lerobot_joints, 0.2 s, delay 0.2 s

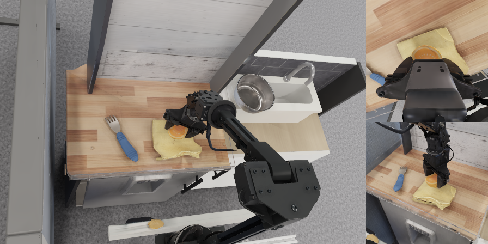R joints 0 6 34 2 47 20, 269 -5 61, 1 0 -100, -41 -91 0, 42. Camera -3 250 720, 38 -35 -86, -13 -94 32
{"j1.pos": -0.3, "j2.pos": 5.5, "j3.pos": 34.4, "j4.pos": 1.8, "j5.pos": 46.7, "j6.pos": 20.5, "grip.pos": 82}

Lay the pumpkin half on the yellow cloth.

{"j1.pos": -0.5, "j2.pos": 8.4, "j3.pos": 35.6, "j4.pos": 2.4, "j5.pos": 43.2, "j6.pos": 20.0, "grip.pos": 0}
